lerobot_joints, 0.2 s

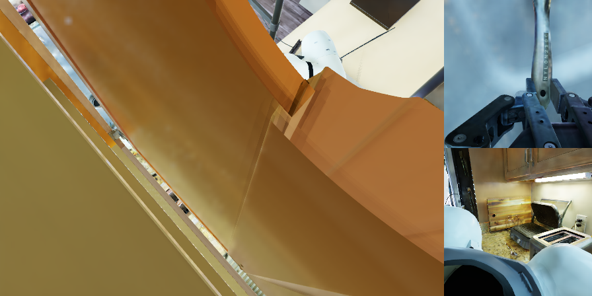R joints -33 87 -42 -44 49 116 140, 474 -595 130, -4 3 -100, -44 -90 -1, 23. Camera 705 218 1484, -25 -25 -93, -72 70 0
{"j1.pos": -32.8, "j2.pos": 87.4, "j3.pos": -42.0, "j4.pos": -43.8, "j5.pos": 49.5, "j6.pos": 116.3, "j7.pos": 140.5, "grip.pos": 26}

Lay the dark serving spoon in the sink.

{"j1.pos": -35.0, "j2.pos": 89.4, "j3.pos": -39.9, "j4.pos": -40.0, "j5.pos": 46.8, "j6.pos": 114.7, "j7.pos": 140.0, "grip.pos": 0}
